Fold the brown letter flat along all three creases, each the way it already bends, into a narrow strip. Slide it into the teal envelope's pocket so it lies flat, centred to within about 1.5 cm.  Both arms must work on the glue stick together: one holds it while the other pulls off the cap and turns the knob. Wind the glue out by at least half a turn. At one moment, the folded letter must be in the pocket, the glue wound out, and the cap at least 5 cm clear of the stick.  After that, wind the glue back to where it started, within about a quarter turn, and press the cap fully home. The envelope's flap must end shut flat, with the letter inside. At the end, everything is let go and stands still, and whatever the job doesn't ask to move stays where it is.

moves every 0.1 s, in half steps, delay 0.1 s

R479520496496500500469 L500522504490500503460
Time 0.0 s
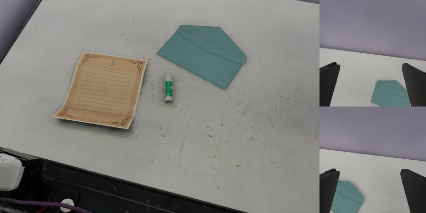C559 R573567379507510599600505492090 L465561390532497595591474468091

R456542490493500499469 L498546508482500508460
R435560486488500500476 L498566513472500511465
R448544485494500501500 L497556511478500510493
R460524481499504503500 L495556512476502511500
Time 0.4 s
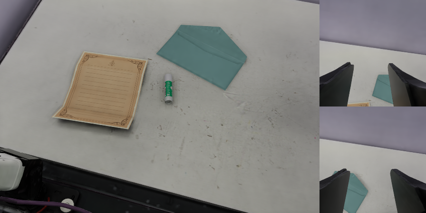C559 R563578379503519598600503496059 L465569392532508594592474471046

R466522480501508502500 L491552509476502511500
R453528478501510502500 L492558511475502512500
R457512481504506503500 L495542507481502511500
R461510483505508504500 L495536507481502511500
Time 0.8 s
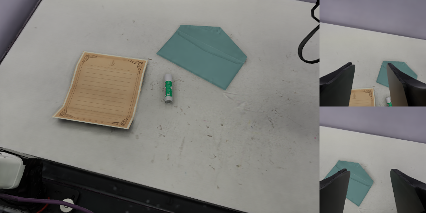C559 R555587376502525597600501497059 L465580394532523592593474474046

R466514485503510505500 L492532507481502511500
R453528481500510504500 L491538509479502512500
R459522484502508503500 L493526508484502509500
R459526489500508504500 L492532507483504510500
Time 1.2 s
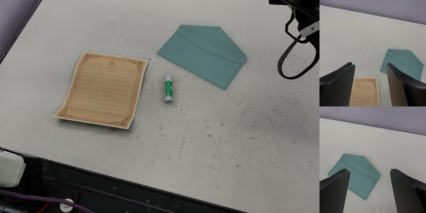C559 R547592373502527596600502497059 L465589395531536588594476477046

R461534492499510503500 L493532508481504511500
R447546491497510502500 L492538511479504512500
R456542495497508502500 L494526510484502509500
R457548497494508501500 L493532508483502510500
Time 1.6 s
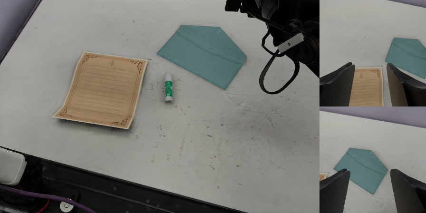C559 R539598371502530595600502497059 L465597397529549582595478479046

R459548496495510503500 L491532509483502510500
R447554491495510503500 L492536514479502512500
R456548490496508500500 L491526512484502509500
R457552492496508500500 L491532509482502508500
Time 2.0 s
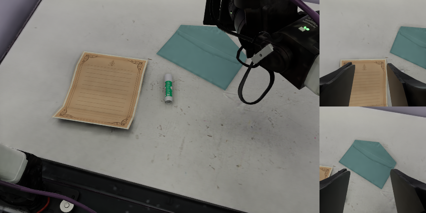C559 R531605370502535594600502497059 L464606398527560576596481481046

R458550491496510500500 L491534509480502509500
R448556490494510501500 L492538514478502510500
R457544492496508500500 L493528513484502509500
R457548492496508500500 L491534509483502510500
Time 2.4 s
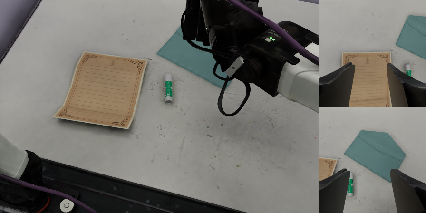C559 R523614368502539592600501497059 L464614400524570568597483483046

R458544491496510500500 L489534509481502511500
R447550488494510501500 L490540515476502511500
R457540490496508500500 L490530515483502510500
R456536490496508500500 L488538511481502511500
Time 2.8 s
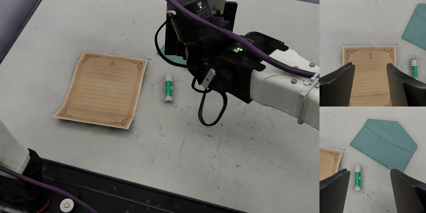C559 R514625366502545589600500498059 L464623401521579557598486484046

R457528492497508502500 L486538508479502512500
R445532492497510502500 L486542512477502513500
R457526492497508499500 L487532514483500510500
R456534490496508497500 L486540508478500510500
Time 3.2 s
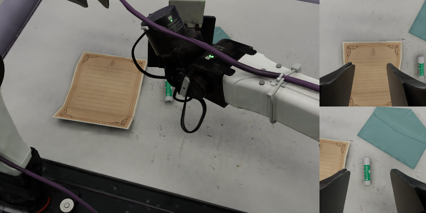C559 R506632364502549587600501498059 L464632403518586547598488484046

R457536490496508497500 L484538509479500512500
R445538492497510499500 L485544515476500514500
R457528492497508499500 L484534512481500511500
R457534490496508497500 L482540505477500513500
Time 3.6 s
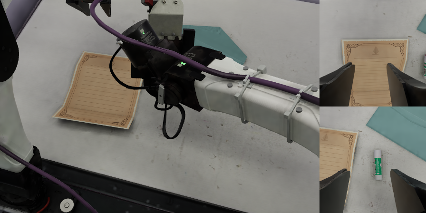C559 R498640362502553585600500498059 L464640404515592537598491485046

R457534490496508497500 L481540504477500513500
R444538490497508499500 L482544513474502515500
R457532490497508499500 L483536510479502512500
R458538487495508496500 L481544504476502514500
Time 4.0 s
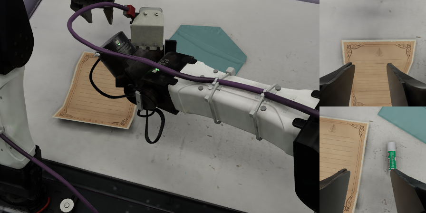C559 R490647360501557582600501498059 L464649407510596526599493485046

R459538489495508496500 L478544498474500515500
R448536493496508497500 L481542506474500515500
R459534489498506497500 L481536504477500513500
R469534485497506495500 L479534496477500513500
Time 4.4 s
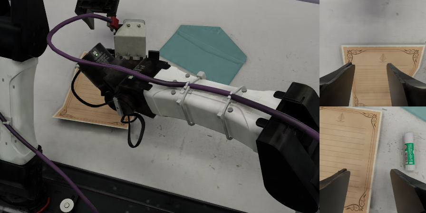C559 R482653360502560580600501497059 L464656409506598517599496485046

R475524489497506495500 L479524491479500512500
R475514496501506497500 L480516497483500510500
R476514495501506497500 L483516498484502509500
R483516491500504496500 L480516493484502509500
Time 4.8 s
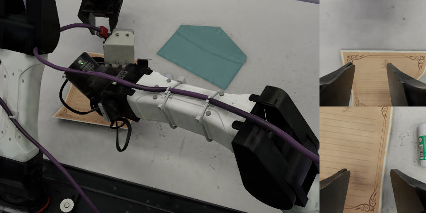C559 R478658358502562579600501496059 L464661409503599510599498485046

R484512493500504496500 L480510493486502508500
R487508493500504496500 L480506493489500509500
R487506493 L481504495489500509500
R487506493 L481504495489500509500
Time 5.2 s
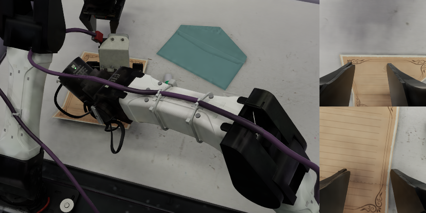C559 R476660358503563577600501496059 L463664409501600506599499484046

R486508492 L484506495488500507500
R489506492 L484504493490500506500
R494502494 L482498489491500505500
R500496496 L482494489493500504500
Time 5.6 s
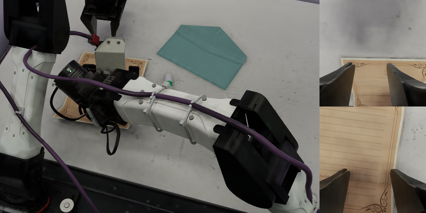C559 R474662357503564577600500496059 L463666410500600503599500484046

R501492497 L483490491496500505500
R502492499 L484490493496500505500
R502492499 L483490491496500505500
R500492500 L484490493
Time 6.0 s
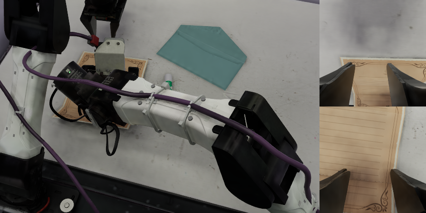C559 R474662357503564577600500496059 L463666409499600502599501484046

R503496501 L489492497
R504498503 L495494498
R505502502
R505502502
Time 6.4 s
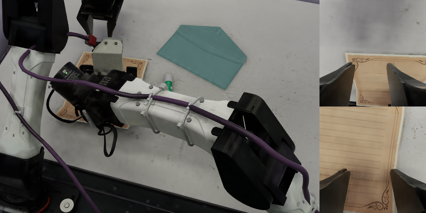C559 R474661357505563578600499495059 L461665409498600501599502485046

hold
hold
hold
hold
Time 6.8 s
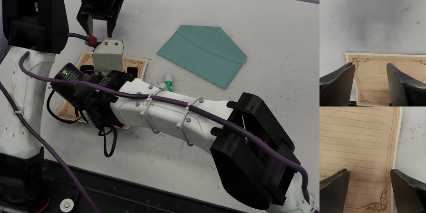C559 R474661357505562578600498494059 L461665409498600501599502484046

R499518498 L502520499496502500500
R498534497498502501500 L501534497493504499500
R498540497 L501538497491504500500
R500550496 L501542497491502500500
R501552493 L501536497493502499500
R502540495 L502524499
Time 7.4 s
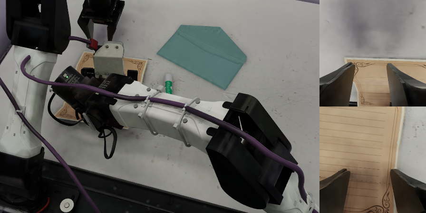C559 R474666357506563578600499493059 L460669408497600496599502483046

R498534497 L503522501
R498528497 L503526501
R496528497 L502530499
R500532496 L503534496495500498500
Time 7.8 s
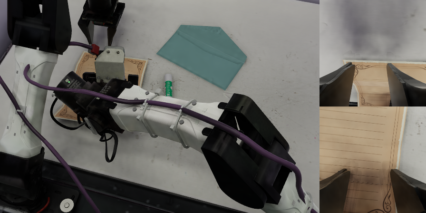C559 R474668357506563578600499493059 L460671408497600496598502483046

R500536496 L503532496
R502534495 L503534496
R500528496 L503528498
R500522496 L503524498
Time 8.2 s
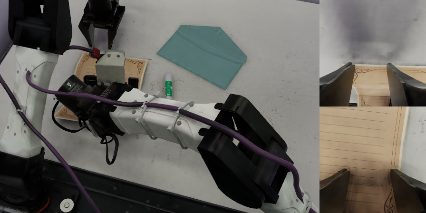C559 R474671357506563578600499493059 L460673408497600495598503482046

R500516496 L503522498
R500514496 L503520496
R502514495 L503522496
R502516495 L503522496
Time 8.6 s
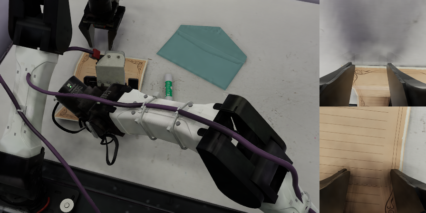C559 R474671357506563578600499493059 L460673408497600495598503482046

R502514495 L503520496
R502514495 L501514497
R503514496 L501506497
R502514495 L501506497
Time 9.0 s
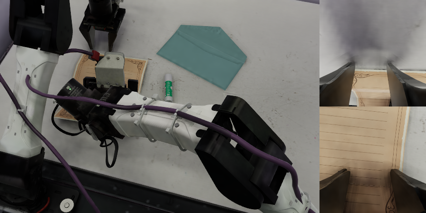C559 R474672357506561579600499493059 L460674408497600495598502482046

R502514495 L501506497
R502514495493500499500 L501506497
R502514495493500499500 L501504497
R502512495493500499500 L502504499502498499500
R502514495493498499500 L500504488499498498500
R502514495495498498500 L498504480
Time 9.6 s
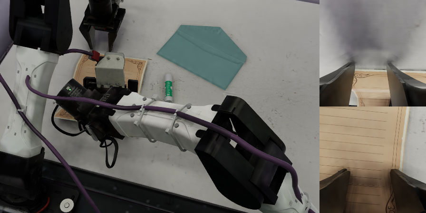C559 R474671357507561579600499492059 L460674408497600496598502482046

R502514495493498499500 L498504471497498499500
R502512495493498499500 L498504467494500501500
R502514495493498499500 L496504461492500502500
R502514495493498499500 L495504455488498502500
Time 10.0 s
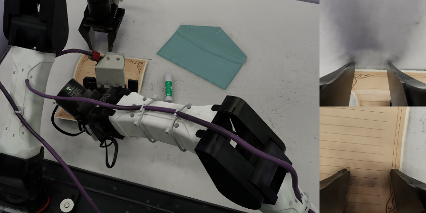C559 R474671357507561579600499492059 L460674407498600498598502482046

R502514495493498499500 L493502442486498503500
R502514495493498499500 L492500436486498503500
R502514495493498499500 L489496424484500504500
R502514495493498499500 L487492411480500505500
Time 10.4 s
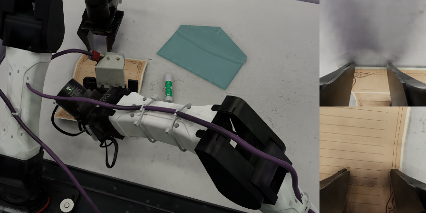C559 R474671357507561579600499492059 L459674403499600499598501483046

R502514495493498499500 L483486392476498507500
R502514495493498499500 L482482382473498506500
R502514495493498499500 L484484399476498507500
R502514495493498499500 L485482400476500507500
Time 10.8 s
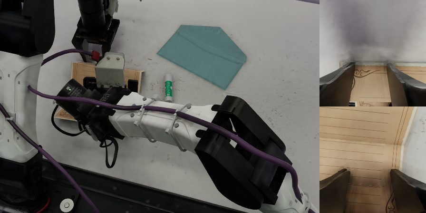C559 R473671357507560579600499492059 L456674390497599490599501483046

R502512495495498498500 L489478410478500506500
R502512495495498498500 L492464424486498503500
R502512495495498498500 L493456430490498503500
R503512496495498498500 L498452444
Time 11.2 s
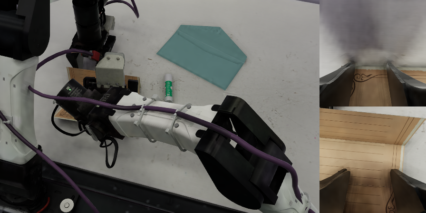C559 R473671357507561579600499492059 L454675380495598481598502483046

R503512496 L500450454
R502512495 L503452464
R501510493 L501456469
R501510493 L502462471
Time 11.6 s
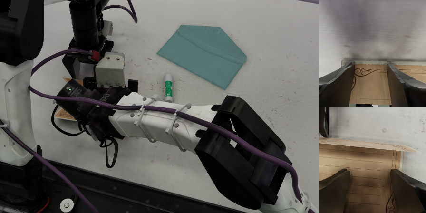C559 R473671357507561579600499492059 L454672375495598481598502482046

R502512495 L502466471
R502510495 L502466471500498500500
R502510495 L503466473
R502512495 L502468476
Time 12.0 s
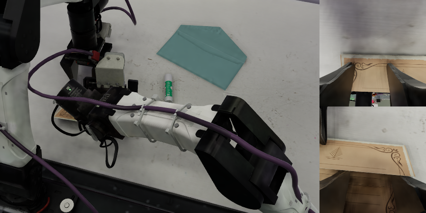C559 R473671357507561579600499492059 L453671373495598481598502483046

R501512493 L503470477
R501510493 L504472479
R501510493 L504472479
R502510495 L504472479
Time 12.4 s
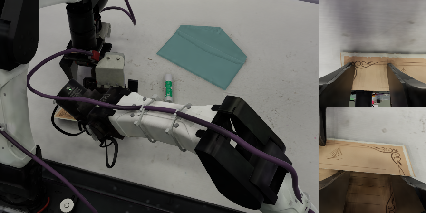C559 R473671357507561579600499492059 L453671372495598481598502483046

R502510495 L504474482
R502510495 L502480487
R501512493 L501490497
R501512493
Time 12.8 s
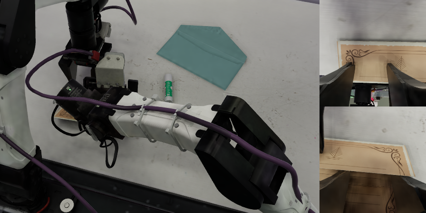C559 R473671357507561579600499492059 L454667369494598480598502483046

R501510493 L501502506
R502510495 L500502509
R502510495 L500502509
R502510495 L500502509
R501510493 L502502508
R501510493 L502502508
R501510493 L502502508
R502510495 L502502508
R502510495 L502502508
R502510495 L501502506
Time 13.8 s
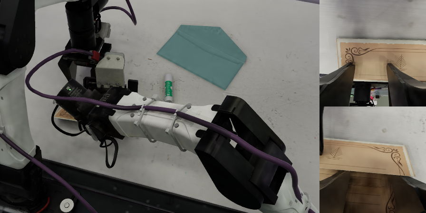C559 R473671357507561579600499492059 L454667369494598479599502483046

R502510495 L501502506
R501510493 L502500503
R501510493
R501512493
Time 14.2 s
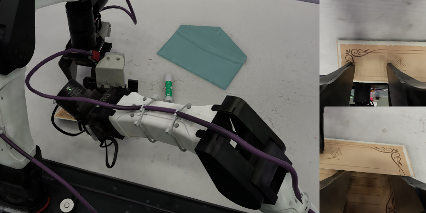C559 R473671357507561579600499492059 L454667370495598481599502483046

R502510495
R496486500500500504500
R490462503505502509500
R484438509511502515500 L499500503
R480414513517504518500
R488416495505502509500
R496418472496498500500
R495396455 L501504502500500500500
R492376445502498499500 L501506506502500499500
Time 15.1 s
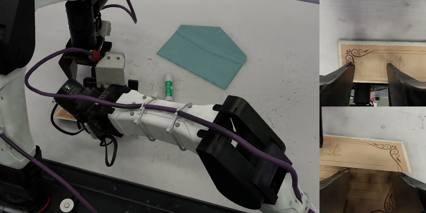C559 R475671353508566575600495493059 L454667370495598481599502483046

R487368452509498504500 L502508508504500500500
R483372454514500508500 L502514508
R484380463517500514500 L502522503
R485390469519502514500 L500528500
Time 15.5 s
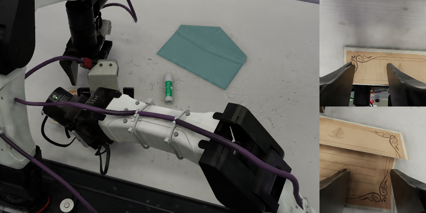C559 R473667343508568573600492496059 L455668372496599484599501483046

R485398469519504514500 L498534497
R489408467520504512500 L495538491
R492412473519504510500 L494540485492500502500
R495412480522504511500 L492540482490500503500
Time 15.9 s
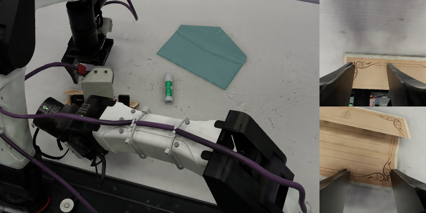C559 R471666336507569572600493497059 L455670374497599487599501483046

R498408497522504511500 L494536481490500503500
R501406502525504511500 L493532479490500503500
R497404504525504511500 L492530477490500503500
R496404500525504511500 L491530475489500504500
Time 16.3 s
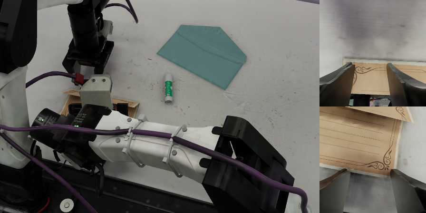C559 R471667334508570571600493497059 L455671374497599486599501483046

R490404499525504511500 L492530473487500505500
R492404498526504510500 L492530473487500505500
R496404505526504510500 L492528473489500504500
R496404514526504510500 L490526474489500504500
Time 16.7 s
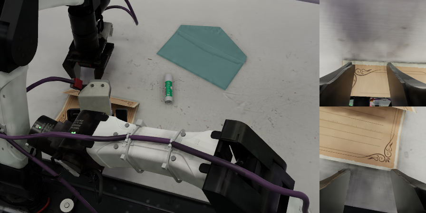C559 R470667330507570571600493497059 L455672373496599485599501483046

R499404519525504511500 L491524475490500503500
R500404521525504511500 L493522479490500503500
R500404521526504510500 L493522479490500503500
R500404521526504510500 L493520479490500503500
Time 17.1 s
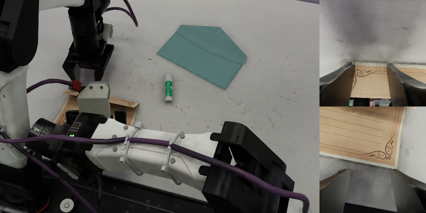C559 R470665330507569572600494497059 L455673372496599484599501483046

R498410522524504510500 L494518481490500503500
R498428517521504509500 L495512487494500501500
R498454513514504504500 L495508491
R499480510510502501500 L495506491
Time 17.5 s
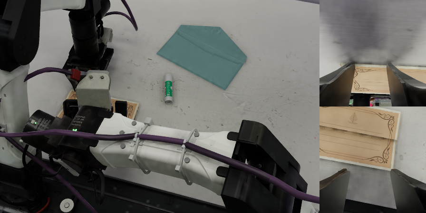C559 R470655332505563578600498495059 L454674371495598482599502483046

R496498505 L498506492
R497502502 L498506492
R496504500 L498506492
R496506500 L498506492
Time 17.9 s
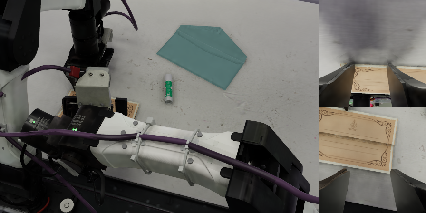C559 R471654333506561579600498494059 L454674371495598482599502483046

R496506500 L498506492
R496506500 L498506492
R497506499 L498506492
R499508498 L498506492
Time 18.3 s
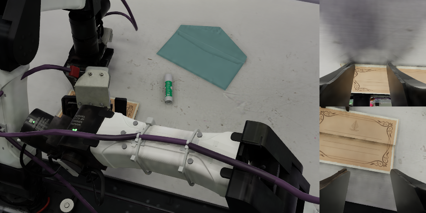C559 R470654333505561579600499494059 L454674371495598482599502483046

R499506498 L498506492
R499506498 L498506492
R500506500 L498506492
R500506500 L498506492
R499506498 L498506492
R500506500 L498506492
R500506500 L498506492
R499506498 L498506492
R499506498 L500484484492508502500
R500506500 L502462476487514505500
R499506498 L506450485493512504500
R500506500 L507438501500510500500
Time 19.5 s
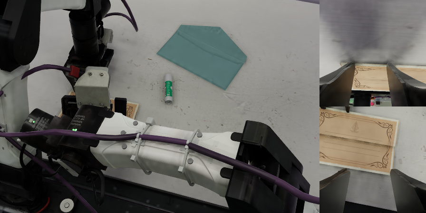C559 R470654333505561579600499494059 L455673369494597478598502480046

R500506500 L505446509508506498500
R499506498 L500450504512504498500
R499504498 L498464497511502499500
L496472493511502499500
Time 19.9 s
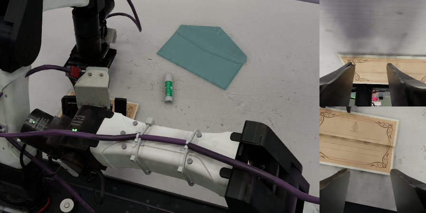C559 R470654333505561579600499494059 L455671369494598479598501479046

L495484496508502498500
L499496503508502498500
L501502511511502499500
L503506514512502498500
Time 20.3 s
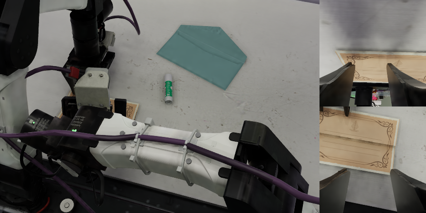C559 R470655333505561579600499494059 L455672366494597478598502478046

L501508513511502499500
L501508513511502499500
L502506515509502500500
L500506509506502499500
